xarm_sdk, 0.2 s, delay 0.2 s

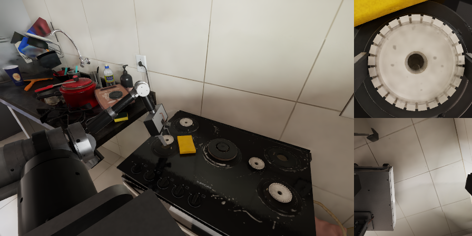R 463 -415 104, 4 1 -100, 1 -100 -1, 82. L 481 597 56, 23 -30 -93, -78 -63 1, 68. Base. Head 51 34. Camera 112 57 623, 52 64 -56, 78 -63 1
right.set_servo_cartesian([463.1, -415.2, 103.8, -179.4, -2.3, 0.5])
right.set_gripper_position(849)
left.set_servo_cartesian([481.0, 596.9, 56.0, 179.4, -21.8, -50.9])
left.set_gripper_position(702)
base.move(0.0, 0.0, 0.0)
head.move(51.0, 34.0)

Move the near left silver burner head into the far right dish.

right.set_servo_cartesian([463.1, -415.2, 103.7, -179.4, -2.3, 0.5])
left.set_servo_cartesian([543.1, 531.2, 70.6, 179.8, -21.4, -46.6])
left.set_gripper_position(567)
head.move(50.9, 33.9)
